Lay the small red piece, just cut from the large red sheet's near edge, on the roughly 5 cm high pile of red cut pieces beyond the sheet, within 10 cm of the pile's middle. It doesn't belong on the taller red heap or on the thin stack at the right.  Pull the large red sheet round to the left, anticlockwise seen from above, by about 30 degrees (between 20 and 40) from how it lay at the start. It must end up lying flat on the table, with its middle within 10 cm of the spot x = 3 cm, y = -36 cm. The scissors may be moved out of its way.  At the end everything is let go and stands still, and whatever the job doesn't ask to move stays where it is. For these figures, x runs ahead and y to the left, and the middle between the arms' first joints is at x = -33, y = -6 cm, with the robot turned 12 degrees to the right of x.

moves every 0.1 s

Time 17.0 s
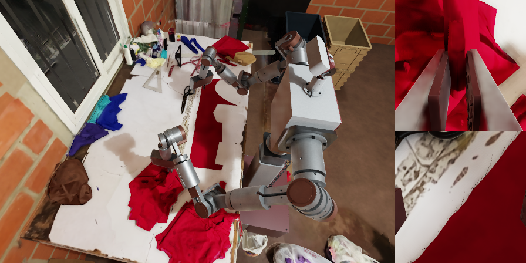C557 R498779518488597520588501547069e571755500 L460769360500600500598500478008e507728304

R462502500499526499493 L452513471
R462502500499526500492 L455522473
R463503501499526500493 L458529476
R468503501499522499500 L467528481
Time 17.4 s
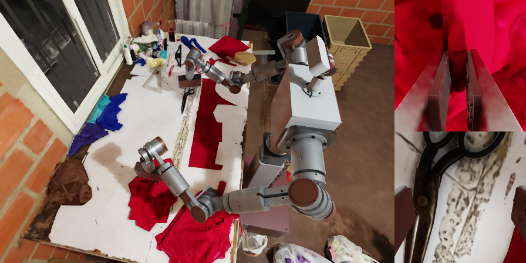C557 R483781518498598521600500509059e557744494 L442780350501600500598499478008e503722300

R472502501499518500500 L476524486
R479500502500514500500 L484516491
R486499502500509500500 L490510494
R492499502500505501500 L496505498
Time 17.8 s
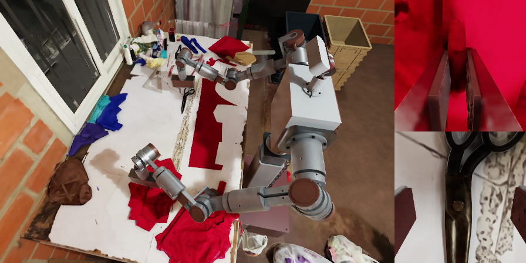C557 R476782518503598520600499492058e549736492 L436786345501600500598499479008e502721300

R497500502
R499500502
R499499503
R499499503
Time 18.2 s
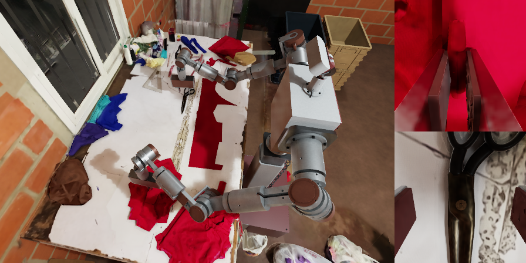C557 R475782518502598520600499491058e549735492 L436787345501600499598499479008e502720300

hold
hold
hold
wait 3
L500500500500500500514
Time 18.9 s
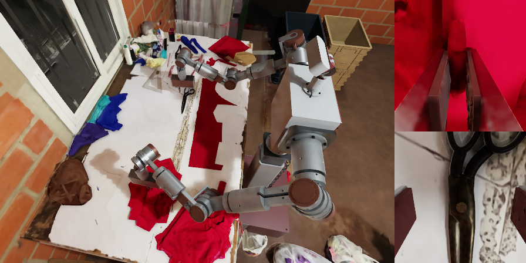C557 R475782518502598521600500490058e549735492 L436787345501600499598499479012e502720300

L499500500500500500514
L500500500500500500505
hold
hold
